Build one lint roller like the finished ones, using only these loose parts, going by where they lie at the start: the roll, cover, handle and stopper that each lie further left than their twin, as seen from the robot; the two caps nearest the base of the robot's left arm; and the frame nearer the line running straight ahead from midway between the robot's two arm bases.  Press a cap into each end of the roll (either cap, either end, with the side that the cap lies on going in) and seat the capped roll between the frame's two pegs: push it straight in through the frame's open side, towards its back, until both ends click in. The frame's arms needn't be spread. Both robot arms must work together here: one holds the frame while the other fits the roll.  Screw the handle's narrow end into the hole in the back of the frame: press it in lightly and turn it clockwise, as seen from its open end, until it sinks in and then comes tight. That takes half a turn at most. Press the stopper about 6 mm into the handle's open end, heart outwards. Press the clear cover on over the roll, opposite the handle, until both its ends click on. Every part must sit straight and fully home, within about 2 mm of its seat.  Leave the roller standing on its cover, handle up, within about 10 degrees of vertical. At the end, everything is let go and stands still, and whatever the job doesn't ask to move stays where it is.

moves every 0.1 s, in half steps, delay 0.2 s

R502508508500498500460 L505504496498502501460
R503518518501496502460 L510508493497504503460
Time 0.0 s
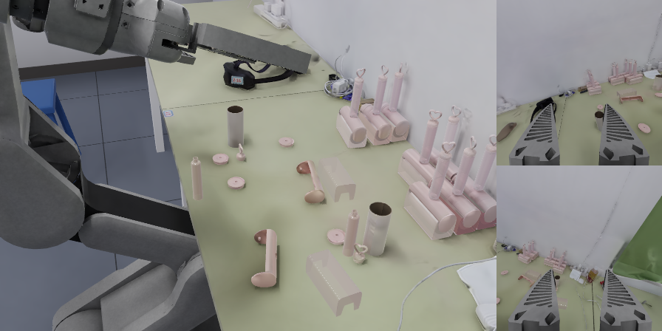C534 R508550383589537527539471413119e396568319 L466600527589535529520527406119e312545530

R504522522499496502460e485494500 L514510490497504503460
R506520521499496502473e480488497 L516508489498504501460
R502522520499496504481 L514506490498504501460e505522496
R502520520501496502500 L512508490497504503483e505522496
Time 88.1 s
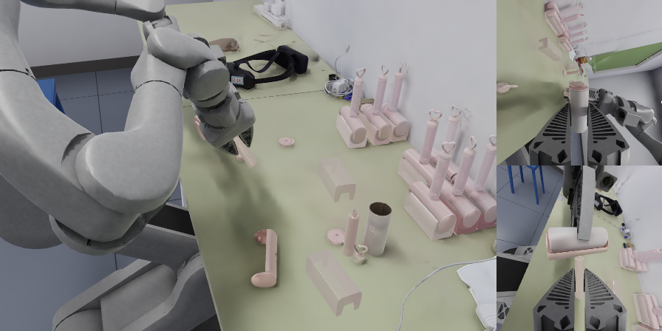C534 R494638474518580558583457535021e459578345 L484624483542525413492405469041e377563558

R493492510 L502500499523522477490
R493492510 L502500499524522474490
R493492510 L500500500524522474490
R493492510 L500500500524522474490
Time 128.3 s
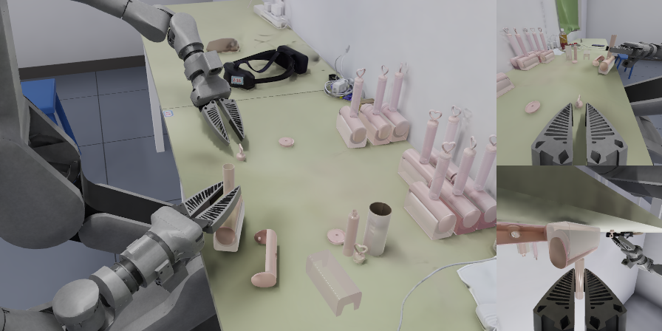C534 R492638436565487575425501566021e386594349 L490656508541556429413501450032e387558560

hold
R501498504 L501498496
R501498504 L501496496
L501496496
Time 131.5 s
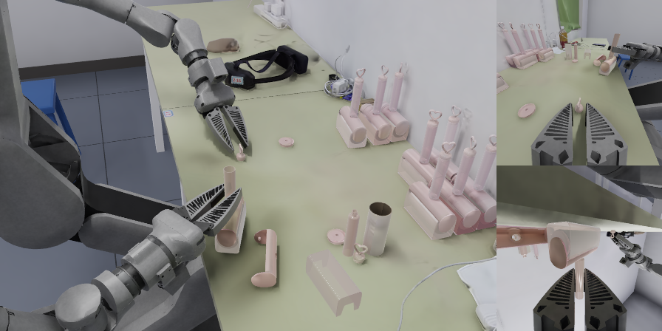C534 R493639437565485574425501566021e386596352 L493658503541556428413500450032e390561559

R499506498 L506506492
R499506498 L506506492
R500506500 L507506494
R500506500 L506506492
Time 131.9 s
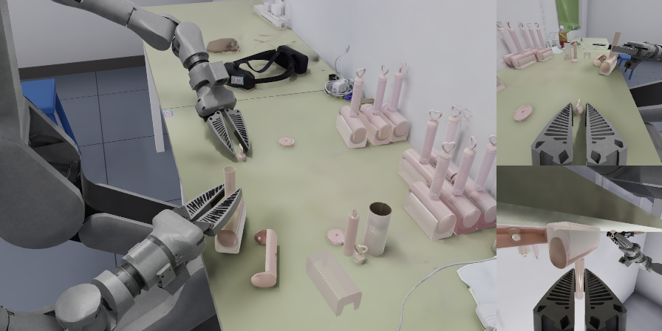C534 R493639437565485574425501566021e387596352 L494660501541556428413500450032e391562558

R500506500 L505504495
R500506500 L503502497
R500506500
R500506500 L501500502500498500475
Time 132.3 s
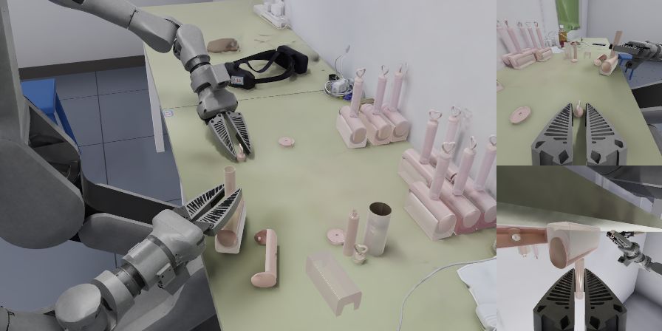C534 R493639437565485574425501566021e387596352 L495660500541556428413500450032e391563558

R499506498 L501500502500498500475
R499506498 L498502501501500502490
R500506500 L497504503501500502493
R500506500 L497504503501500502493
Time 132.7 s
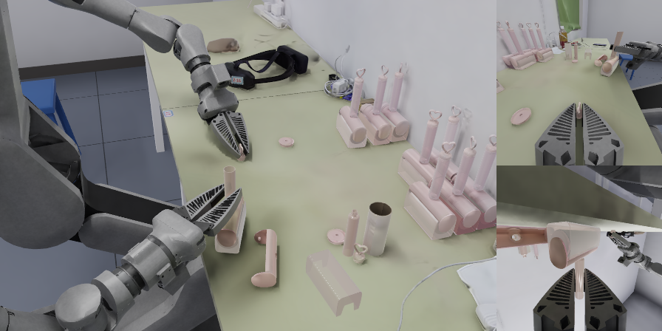C534 R493639437565485574425501566021e387596352 L495660499542556428413501450015e391563558

R500506500 L497504503501498502493
R500506500 L497504503
R500506500 L497504503
R500506500 L497504503
R499506498 L497504503
R499506498 L497504503
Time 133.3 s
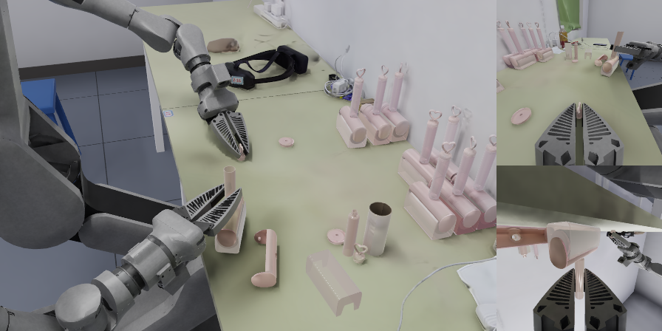C534 R493639437565485574425501566021e387596352 L495660499542556428413500450015e391563558

R500506500 L497504503
R500506500 L497504503
R500506500 L497504503
R500506500 L497504503501500502516
R499506498 L497504503501500502516
R499506498 L497504503500500500513
R500506500
R500506500
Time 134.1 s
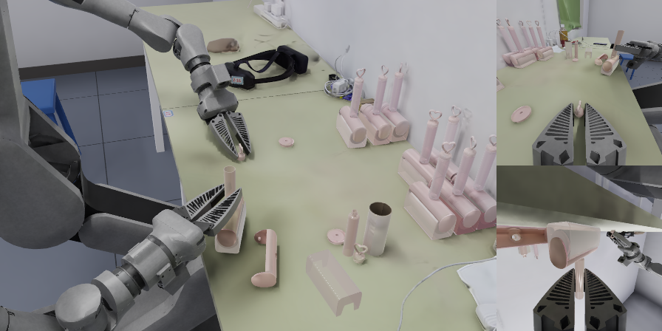C534 R493639437565485574425501566021e387596352 L495661500542557429414500450029e391563558

R500506500
R500506500
R499506498 L499502498
R499506498 L499504498
R500506500
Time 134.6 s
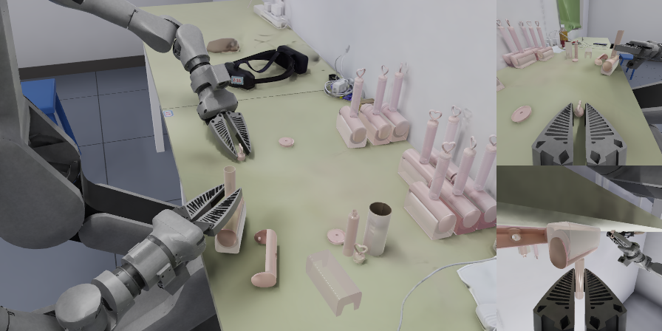C534 R493639437565485574425501566021e387596352 L495661500542556429414500450029e391563558

R500506500
R500506500
R499506498
R499506498
R500506500
R500506500
R500506500
R499506498 L500500500500500500478
R499506498 L500500500500500500478
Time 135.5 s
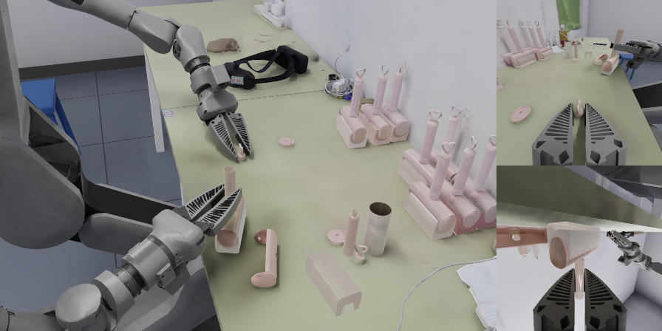C534 R493639437565485574425501566021e387596352 L495661500542556429414500450029e391563558

R500506500 L500500500500500500488
R500506500 L500500500500500500488
R499506498 L500500500500500500488
R499506498
R500506500
R500506500
R499506498
R499506498
R500506500
R500506500
R499506498
R499506498 L501472498
R500506500 L501444496
R500506500 L503438480
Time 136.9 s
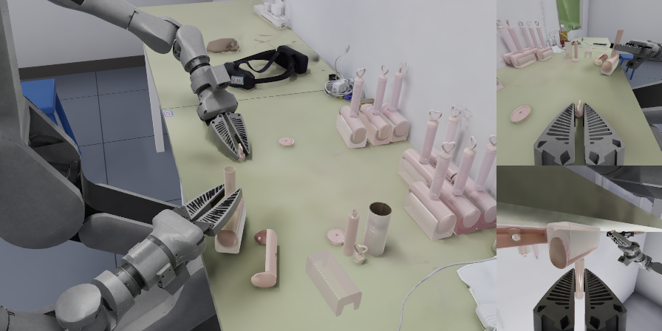C534 R493639437565485574425501566021e387596352 L494660499541556428413500450020e390562559

R499506498 L500450465
R499506498 L498454451
R500506500 L500456448
R500506500 L499456446
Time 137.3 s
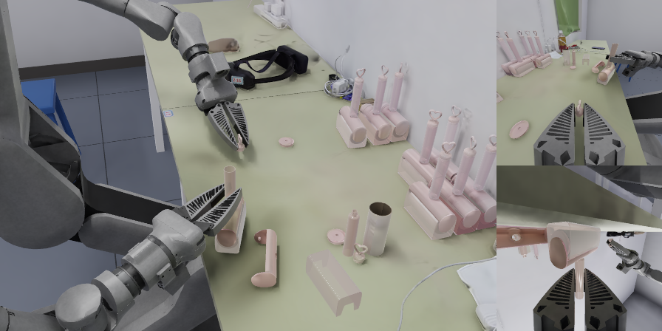C534 R493639437565485574425501566021e387596352 L495649492541556428413500450020e387557561

R499506498 L499456444
R499506498 L499456444e485496500
R500506500 L499456444e487502499
R500506500 L493464438
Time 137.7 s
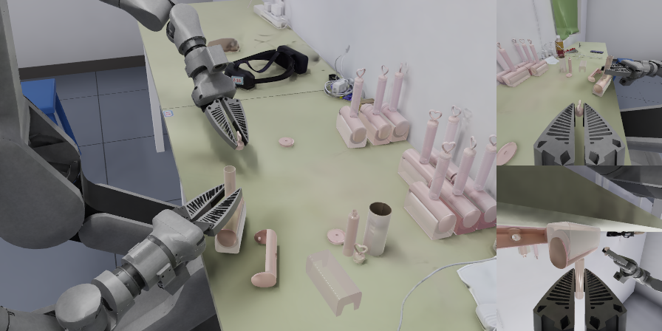C534 R493639437565485574425501566021e387596352 L495639481542556429413501450020e385554562

R499506498 L494462437
R499506498 L502456441
R500506500 L504452443
R500506500 L504450441
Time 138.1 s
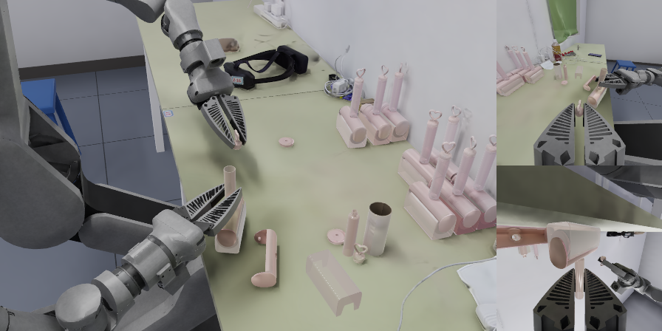C534 R493639437565485574425501566021e387596352 L493632468541556428413500450020e385554562

R499506498 L504450441e507520494
R499506498 L504452441e510526491
R500506500 L496460437
R500506500 L496466435
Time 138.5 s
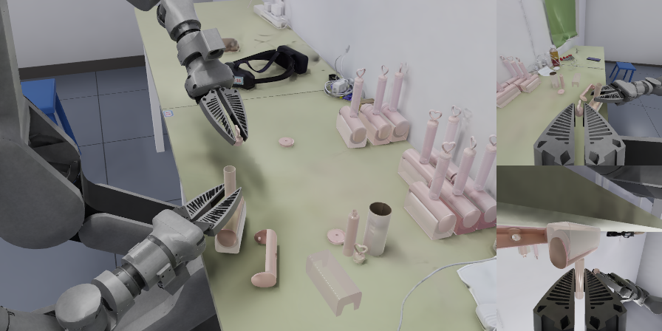C534 R493639437565485574425501566021e387596352 L494623457542556429413500450020e387556561

R499506498 L500466435
R499506498 L498478434
R500506500 L496484443
R500506500 L497488453
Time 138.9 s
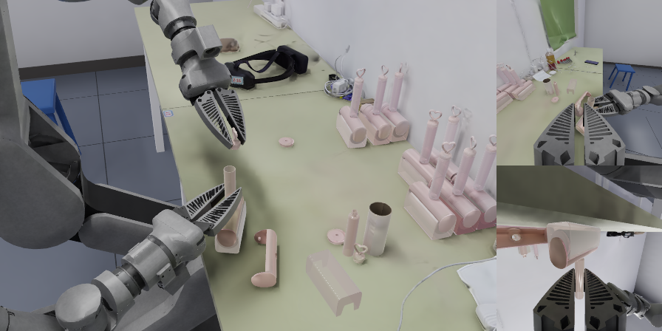C534 R493639437565485574425501566021e387596352 L493618444542556429414500450020e391562559

R499506498 L499492475
R499506498 L500494479
R500506500 L500498479
R500506500 L499496475
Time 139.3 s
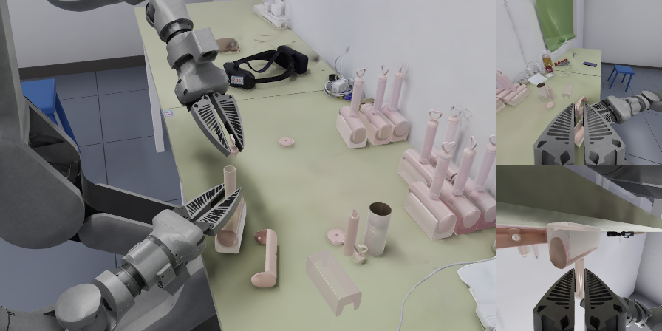C534 R493639437565485574425501566021e387596352 L492617438542556428414500450020e395566556

R499506498 L499496482
R499506498 L501496487
R500506500 L501496489
R500506500 L501496489
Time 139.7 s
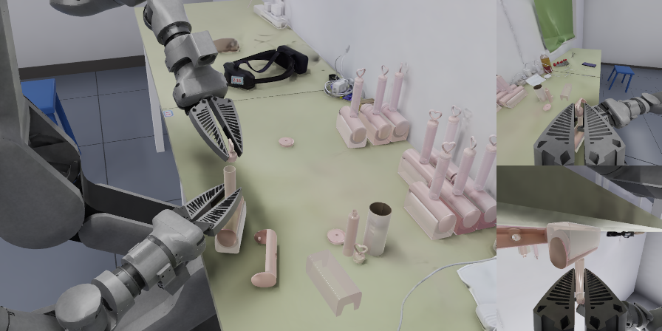C534 R493639437565485574425501566021e387596352 L492617434541556428413500450020e397568555

R499506498 L501498489499500498490
R499506498 L499498490
R500506500 L502498493
R500506500
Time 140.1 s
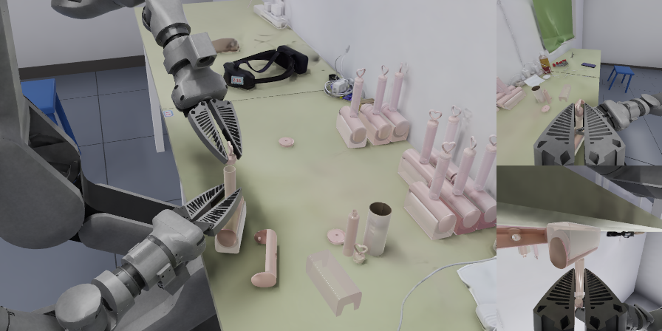C534 R493639437565485574425501566021e387596352 L491617432542556428413500450020e398569554

R499506498
R499506498
R500506500
R500506500
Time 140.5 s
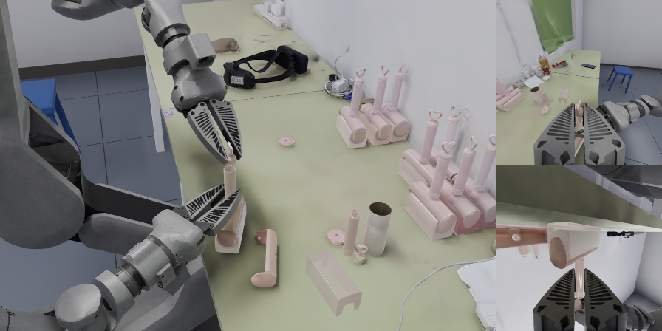C534 R493639437565485574425501566021e387596352 L491617431542555428413500450020e398570553

R499506498
R499506498
R500506500
R500506500 L497504505497500497490
R499506498 L495510510494500493490
R499506498 L490518507495500497490
R500506500 L493524504
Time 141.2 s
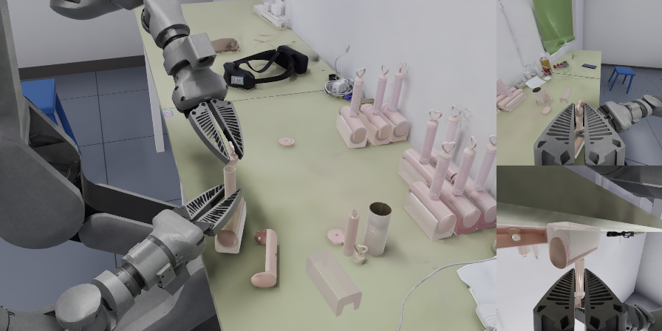C534 R493639437565485574425501566021e387596352 L492617432544553427414502450020e396569554

R500506500 L496520499
R499506498 L496516499
R499506498 L496514501
R500506500 L497514505
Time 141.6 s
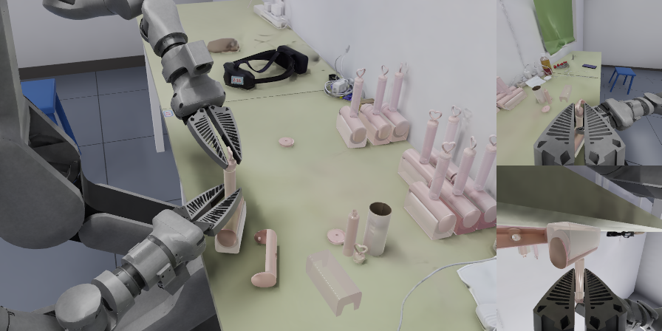C534 R493639436565485574425501566021e387596352 L491620432544552427414502450020e394570554

R498506501 L495516505
R498506501 L495516505501500504490
R498506501 L496518507
R498506501 L496520507
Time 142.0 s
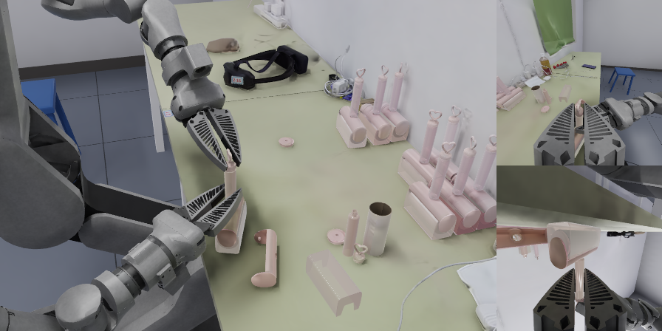C534 R493639436566485574425501566021e387596352 L491621432544552427414502450020e393570554

R498506501 L496518507
R498506501 L496518507
R498506501 L496518507
R498506501 L496518507
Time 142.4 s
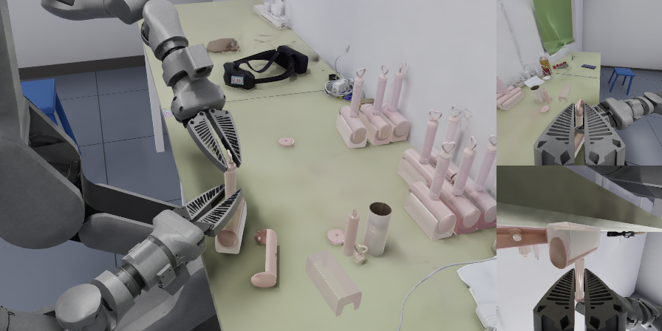C534 R493639436566485574425501566021e387596352 L491622432543552426413501450020e393570554

R498506501 L496516507
R498506501 L496516507
R498506501 L496516507
R498506501 L496516507
R498506501 L494518508503498503490
R498506501 L495522510505498505490
R498506501 L493524510505498505490
R500506500 L495520510
R500506500 L495520510
R500506500 L495520510
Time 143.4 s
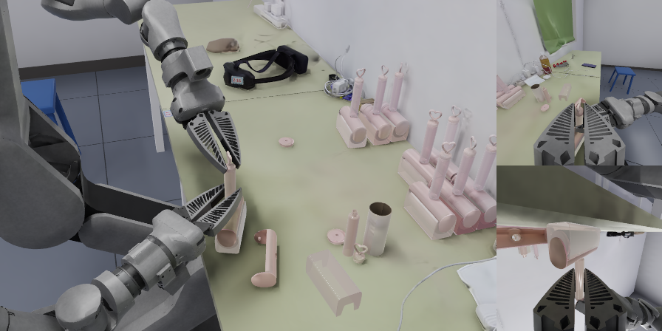C534 R493639436565485574425501566021e387596352 L491622432544553427414502450020e393570554

R500506500 L495520510
R500506500 L495520510
R500506500 L495520510
R500506500 L495520510
R500506500 L495520510
R500506500 L495520510
R500502500 L497510505501500502490
R500500500 L500498500500500500490
R500500500500500500524 L498500501500500500521
R499502498500500500524 L496502501501500502521
R499502498500500500520 L496502501501500502517
hold
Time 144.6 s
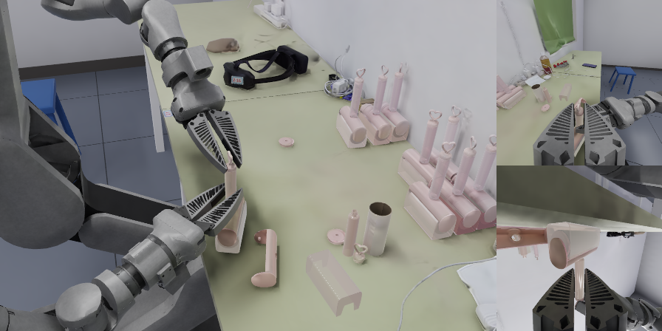C534 R493640436565486574425501566039e386596352 L491623433544553427414502449037e393570554

hold
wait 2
R487484485 L490480517
R475470472 L480462533
R466466460 L470462542
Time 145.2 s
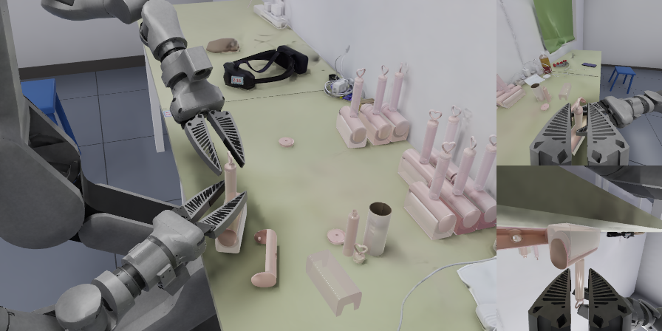C534 R492638436565485574425501566043e385594350 L491621434544553427414502449039e392568555

R463468459 L467464543
R463466459 L467462543
R464466460e459460474 L467462543
R476480476e470476490 L476482526
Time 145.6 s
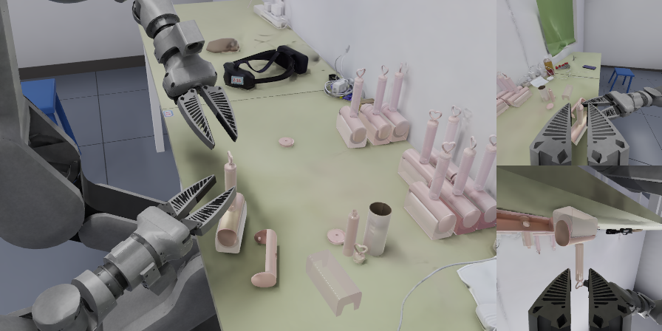C534 R486631429565485574425501566043e381589344 L486611442544553427414502449039e385559560

R487498491 L486502508e486494502
R495504497 L493504498e493508498
L495504497
L495504497
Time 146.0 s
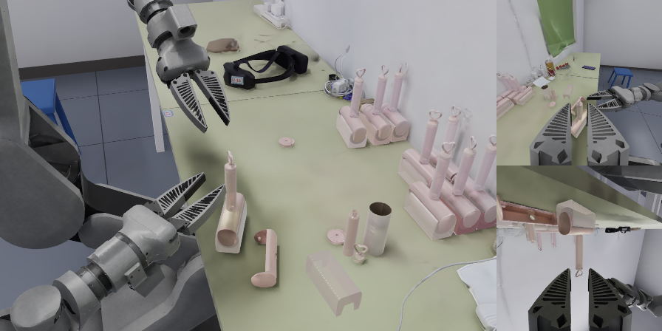C534 R483628426565485574425501566043e377585342 L483608446544553428414502449039e381553562

L498504499
hold
hold
hold
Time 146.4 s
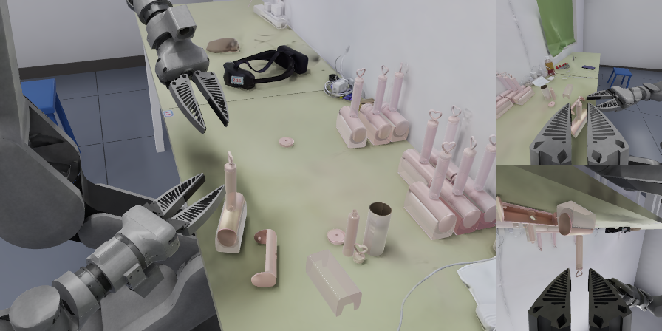C534 R483628426565485574425501566043e377585342 L483609445544553427414502449039e381554562

hold
hold
hold
hold
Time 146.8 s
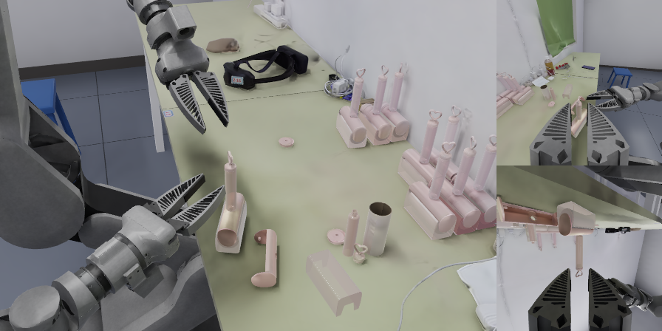C534 R483628426565485574425501566043e377585342 L483609445544553427414502449039e381554562

hold
hold
hold
hold
